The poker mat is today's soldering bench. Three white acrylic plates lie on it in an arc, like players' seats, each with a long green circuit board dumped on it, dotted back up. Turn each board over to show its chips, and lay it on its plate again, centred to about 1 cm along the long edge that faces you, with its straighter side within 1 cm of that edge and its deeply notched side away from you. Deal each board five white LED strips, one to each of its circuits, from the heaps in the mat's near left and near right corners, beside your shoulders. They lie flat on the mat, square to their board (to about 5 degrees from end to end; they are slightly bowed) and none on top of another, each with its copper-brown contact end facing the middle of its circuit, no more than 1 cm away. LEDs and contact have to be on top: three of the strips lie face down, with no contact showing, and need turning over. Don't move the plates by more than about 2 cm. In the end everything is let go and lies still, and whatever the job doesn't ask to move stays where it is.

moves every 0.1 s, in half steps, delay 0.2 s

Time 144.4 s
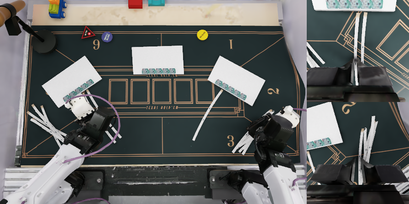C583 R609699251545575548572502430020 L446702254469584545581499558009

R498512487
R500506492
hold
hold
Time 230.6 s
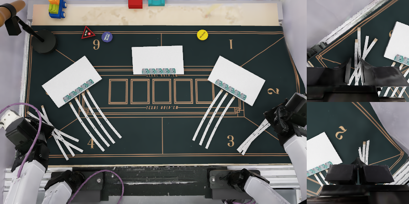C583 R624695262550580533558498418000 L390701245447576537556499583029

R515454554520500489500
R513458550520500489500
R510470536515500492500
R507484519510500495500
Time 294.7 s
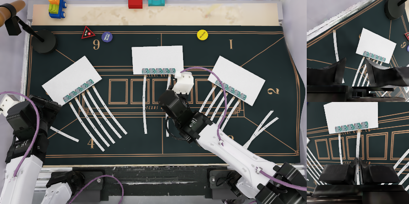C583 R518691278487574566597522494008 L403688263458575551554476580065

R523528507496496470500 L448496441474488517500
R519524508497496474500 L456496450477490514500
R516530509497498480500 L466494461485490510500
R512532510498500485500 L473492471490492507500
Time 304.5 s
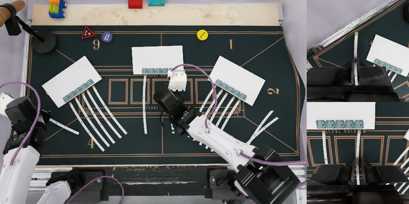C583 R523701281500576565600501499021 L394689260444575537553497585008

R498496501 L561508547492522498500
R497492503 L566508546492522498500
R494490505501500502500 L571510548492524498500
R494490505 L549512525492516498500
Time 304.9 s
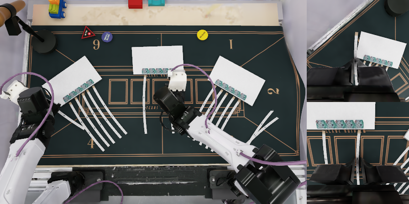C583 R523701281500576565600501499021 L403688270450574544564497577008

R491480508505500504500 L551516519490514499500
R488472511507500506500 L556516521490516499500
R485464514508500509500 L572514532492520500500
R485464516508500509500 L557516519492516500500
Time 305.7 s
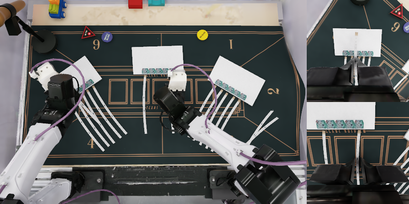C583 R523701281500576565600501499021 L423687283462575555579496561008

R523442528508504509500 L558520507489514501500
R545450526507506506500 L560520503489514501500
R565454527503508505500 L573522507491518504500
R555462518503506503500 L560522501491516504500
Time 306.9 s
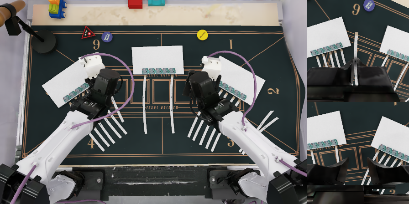C583 R547692290507575566599504485065 L458688290480575563594496534008

R572476490500508500500 L559526484490514505500
R569480485498506501500 L558526479490514505500
R578480481498508501500 L571528477492518506500
R564478488499506502500 L557528477492514506500
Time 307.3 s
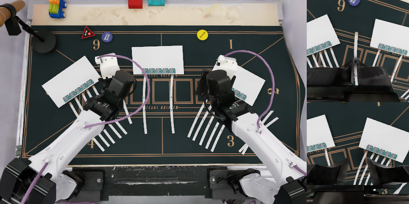C583 R560691289512576564598503479065 L469689290487575564597496525008

R566480482500508500500 L555528476492514506500
R564482475498506499500 L557526477492514506500
R576484468498508499500 L570526475494516507500
R564482475499508502500 L555526475494514507500
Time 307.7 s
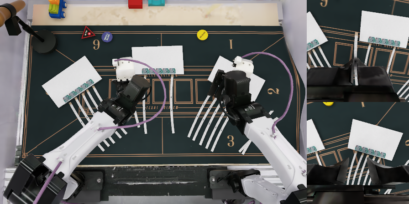C583 R572689288516576563596502472065 L481690288493576565599496515008

R565484471499508502500 L550530473494512507500
R560486465498508501500 L544532477494510505500
R571490458498510501500 L554532480494512505500
R558488465498508499500 L542528483496510505500
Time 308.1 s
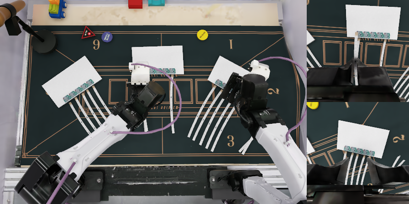C583 R583688284521576561594502465065 L492691284499576565600497506008

R555490462500508500500 L533532487497508503500
R554490457500506500500 L516538494497506503500
R563494448498508501500 L512544501
R554490459499508502500 L508542500496504505500
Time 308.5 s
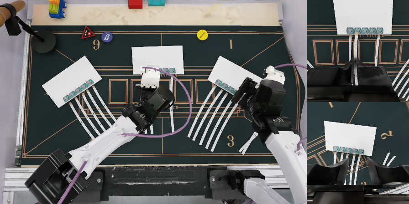C583 R594688278526577558591501459065 L500694282503576565600497500008

R548492456500508500500 L503538497496502505500
R544496448499508502500 L499530498496502505500
R554498437498510501500 L494530498494502505500
R546494451500508500500 L491530495494500507500
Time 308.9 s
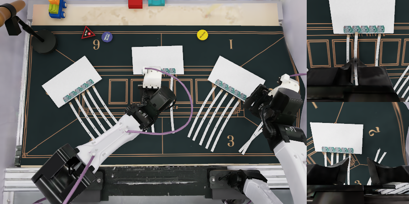C583 R604688271530577556588500452065 L501697283503576565600497499008

R536496454500508500500 L489530495494502507500
R526500455500506500500 L491524495494502507500
R526502453499506502500 L491522495494502505500
R527498458501508502500 L491522495494502507500
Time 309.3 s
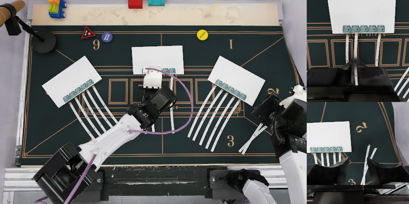C583 R613688263535577553584500445065 L501698283503576565600497499008

R520498468501504502500 L491522495494502507500
R509498478501502502500 L492520493494502505500
R505498483502502501500 L493514494
R504496485 L497506495
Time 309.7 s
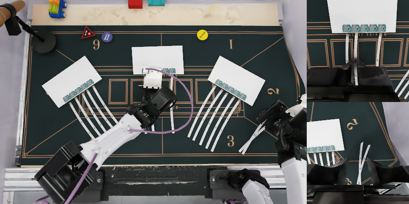C583 R618689257538577551580500440065 L501700283502577564600498499008

R506496485502504501500 L497504495
R509494484 L499504496
R508496486502506501500 L497504495
R506496485 L497504495
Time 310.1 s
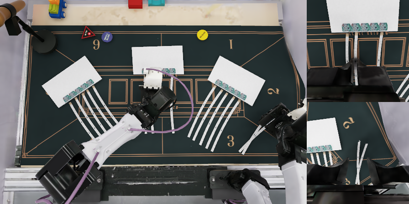C583 R619689255540577550579500438065 L501701282502577564600499498008

R501496488 L497504497
R500494494 L497504497
R497494497 L497504497
R494496498 L497504497
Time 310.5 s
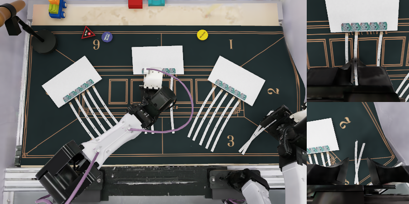C583 R621689253541577549577499436065 L501701282502577563600499498008

R494496498 L497504497
R494496498 L497502497
R496496499 L497502497
L497502497
L497502497
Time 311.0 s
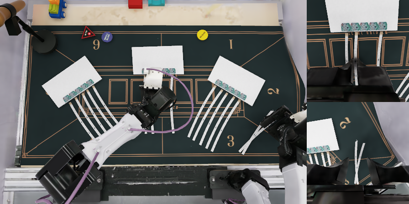C583 R621689253541577549577500436065 L501701282502577563600499498008

L497502497
L497502497
hold
hold
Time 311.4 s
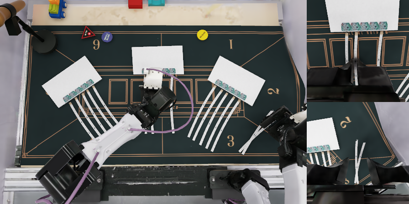C583 R620689252540577550577500437065 L501701282502578563600499498008

hold
hold
R504498507505502497494 L499498502502500501514
R509498513507502496494 L499500502502498501513
R509508519510502493488 L499498502502498501510
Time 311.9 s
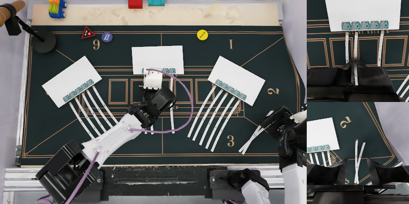C583 R620689252540577550577500437064 L501701282502578563600499498009

R510518524515502492488
R506532523512502493488 L501494504
R506540523509504496488 L503490505502498499500
R504540522504502499488 L507478510506500495500
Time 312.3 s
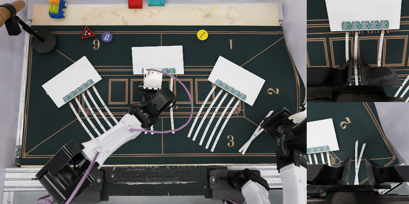C583 R621691253541575551577501437049 L501701282502578563600499498021

R503538520500502500488 L511466514506500493500
R501528517501502498488 L510448515509502490500
R502520513501502498488 L510430517512502489500
R501512511502504499489 L490408514512504489500
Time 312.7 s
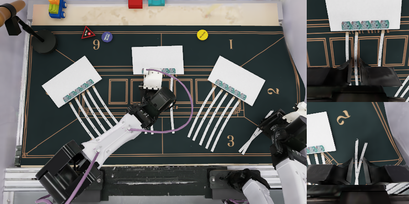C583 R621699253540577550578501437033 L501701282502578563600500498021

R503508511504504499494 L468396509511504491500
R502508509 L458408507508504494500
R502508509 L442424500505504497540
R500508508 L434440489502504501540
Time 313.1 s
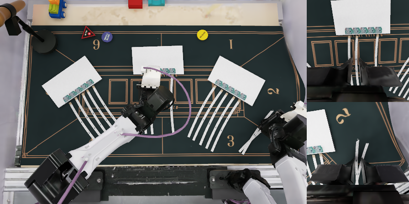C583 R621700254540577550578500437020 L499692283505575566600496497021

R502508509 L425444480499506502540
R500508506 L445452488500504500535
R500508506 L446448486502504499530
R498510506 L443452481504504499516
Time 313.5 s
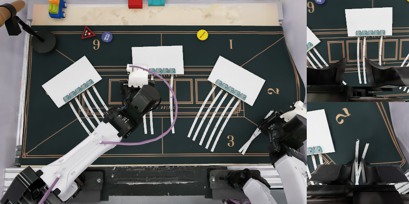C583 R621701254540577550578500437020 L489683281504574567600496498071

R500510506 L425454472
R498508506 L443456481
R499508504 L445456482505504497500
R497508503500504500500 L443464473504506499500
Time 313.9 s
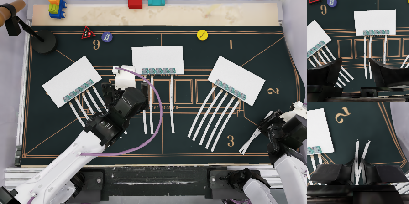C583 R621702254540576550578500437020 L479677278504573568600497498093

R498510501 L428468462502506501500
R498508501 L445468474504506501500
R498508501 L448468472506506500500
R498508501 L446478463504506501500
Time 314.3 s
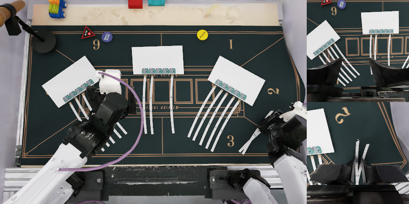C583 R621702254540576551578501437020 L470672274504572570600497498093

R498508501 L429484452503506503500
R498506501 L447480466
R498506499498502501494 L450484465506506502500
R497506497498502501494 L450494458503506503500
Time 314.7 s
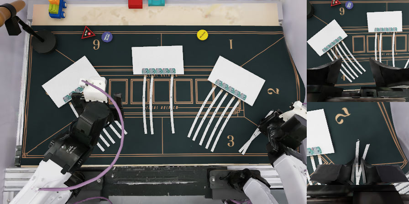C583 R621702255541576550577500436020 L460669269503570572600498498093

R497506497497500503490 L435502445503504505500
R493506496497498503492 L451496461
R493506496497498503493 L455498460506504502500
R492506498498498506495 L452508457505504504500
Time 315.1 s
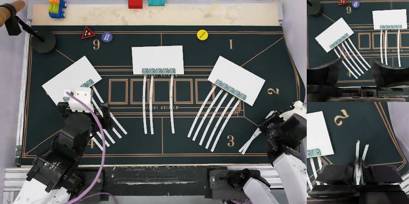C583 R622702255543575550576499435010 L451668262502568574600499499093

R490506497498496506495 L448516451505504504500
R490506497498496506495 L455506460508500500500
R493506496497498503504 L468500474509500498500
R495504496 L485502487
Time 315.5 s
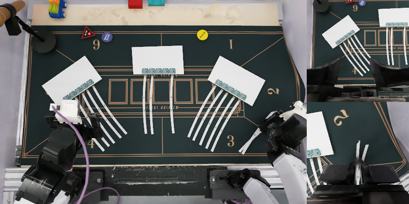C583 R622702255543575550576499435008 L442669255500564577600500500093

R494500498 L493502494
R496492499499498502500
R496484499 L504498501
R493470496497502503500 L503498503
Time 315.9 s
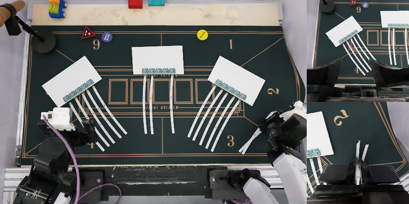C583 R622702255543575550576499435008 L439669252499562579600499502093

R491456495497504503500 L503498503
R488444507498506499500 L503498503
R489438522504506495500 L503496503
R497436532509506492500 L503496503
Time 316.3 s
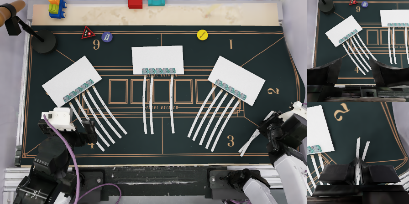C583 R619702253539579547576501435008 L439669252500562578600499501093

R509438532512510489500 L501496502
R518442532513510485500 L501496504
R520444537515506484500 L501496504
R521444542518504482500 L501496504
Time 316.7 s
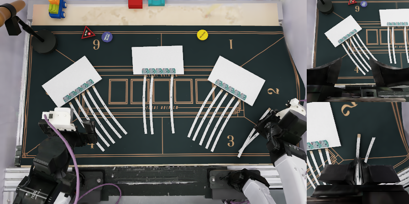C583 R613699253535582545577502436008 L439669252501562578600499500093

R524442545520504483500 L501496502
R524440547520504483500
R524440545520504483500
R527444541520504483500
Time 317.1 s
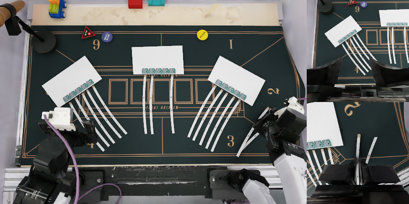C583 R612698255535582545578501437008 L439669252501562578600499500093

R529448536518506482500
R530450534517506484500
R530450534517506484500
R530450534517506484500
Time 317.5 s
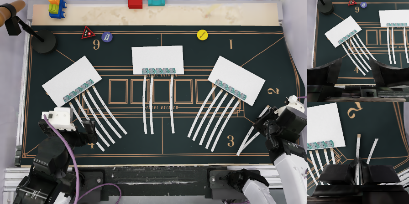C583 R612697256535582546578502438008 L440669252501562579600499500093

R526454531517506484500
R520466523514504487500
R511480514509502492500
R506492508
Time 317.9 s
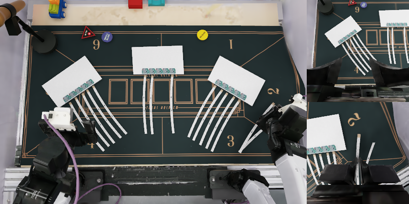C583 R614694258539578549577501437008 L440669252501562579600499500093

R501498504
hold
hold
hold
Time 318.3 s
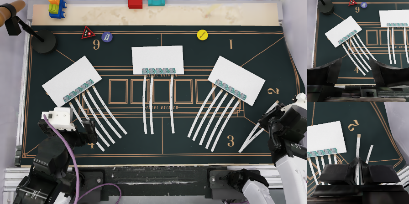C583 R616691260543575551577500436008 L439669252500562579600499500093

R498504499
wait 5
R490502507
R480500517497498503500
R460496536497494503500
R450492550497490503500
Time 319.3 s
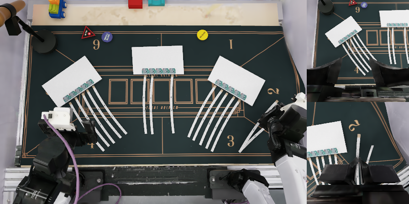C583 R615691261542575552577501437008 L439669252500562579600499500093

R445494546495490503500
R442498541493490502500
R439500536493492502500
R435502537494490500500
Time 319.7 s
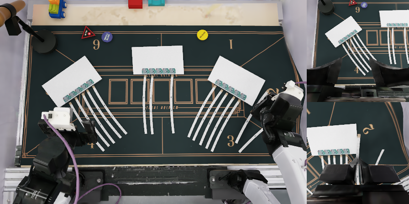C583 R606689271536575556583503444008 L439669252500562579600499500093

R456504521494494500500
R456504516492494500500
R451504517492494498500
R434504526492490498500
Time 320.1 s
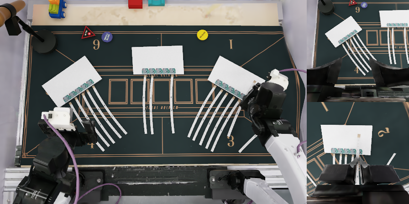C583 R595689278530575558587503451008 L439669252500562579600499500093

R449506516492494498500
R451508511492494498500
R450508508492496498500
R432508513493490496500
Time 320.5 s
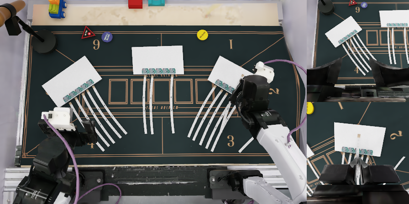C583 R585688283525576560591503458008 L439669252500562579600499500093

R448508508495494496500
R449508504495494496500
R449508502495496496500
R431508507495492496500
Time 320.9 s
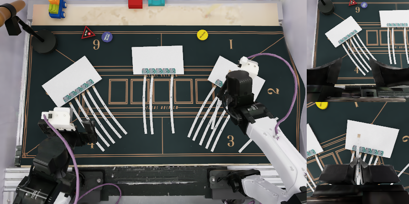C583 R573689287520576561594503465008 L439669252500562579600499500093

R448510501493494496500
R449512496493494494500
R450514492493496494500
R433514493494492492500
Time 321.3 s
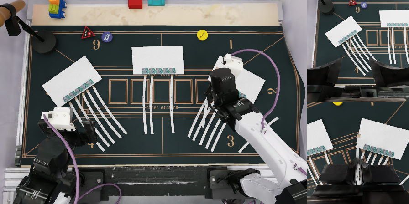C583 R562689290515576563596504472008 L439669252500562579600499500093

R448512491493494494500
R451512490495494494500
R452514486496496493500
R437516486496492493500
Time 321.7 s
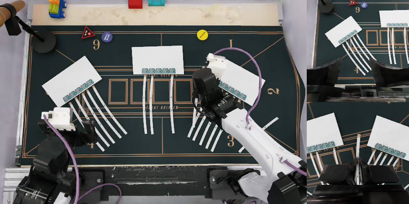C583 R550690290511577563598504479008 L439669252500562579600499500093

R450516485496494493500
R453514482496496493500
R456514481496496493500
R439514480498494493500
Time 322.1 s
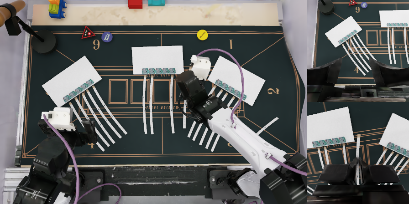C583 R537692289506577564599504486008 L439669252500562579600499500093

R452514480496494493500
R456518479498494493500
R462520481498496491500
R461520484500496492500
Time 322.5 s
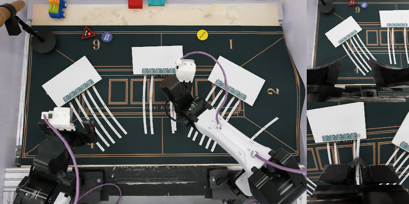C583 R525693287502576565600505492008 L439669252500562579600499500093

R461518484500496494500
R476520491500498494500
R490520499502500494500
R496522505
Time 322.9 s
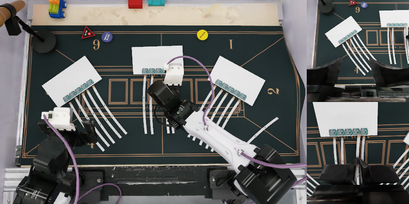C583 R517695284499577564600504497008 L439669252500562579600499500093

R498522506502500494500
R497518503
R503516503
R507516504500500494500
